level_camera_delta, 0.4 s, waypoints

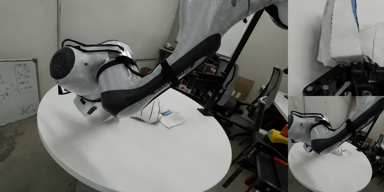R -24 301 520, 36 59 73, 91 -41 -12, 9. Camera 360, 11 42 90, 97 -26 0

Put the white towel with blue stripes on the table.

R500501498500499500492
